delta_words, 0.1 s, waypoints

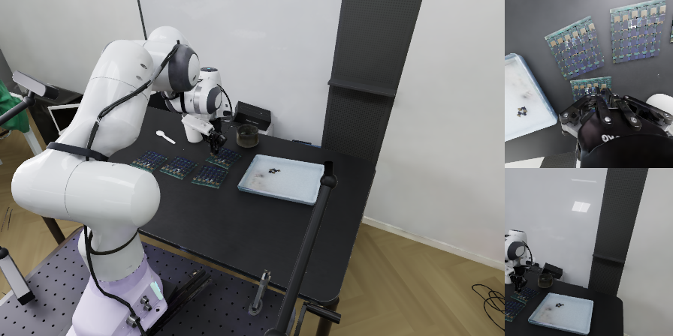R -166 814 1119, -1 100 -2, -77 0 63, 17. Camera 862, -1 63 78, 100 1 0

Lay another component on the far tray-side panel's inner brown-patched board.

R down 18 away 8 tipaway 1 ccw 7 tipright 1 close 17
